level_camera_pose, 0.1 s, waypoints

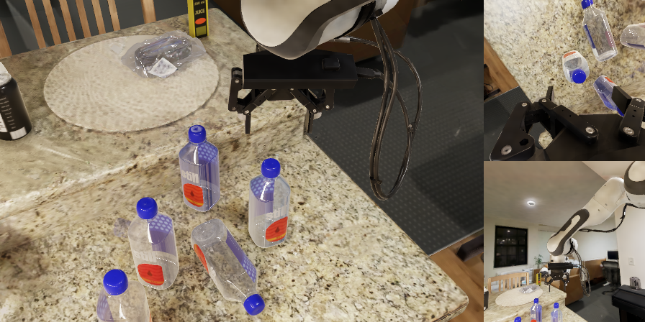R 55 485 605, -1 100 3, -100 0 -4, 87. Camera 741, 0 67 74, 100 0 0
R514621401499600503400500496087

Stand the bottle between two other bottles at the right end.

R511626402500600499400500498087
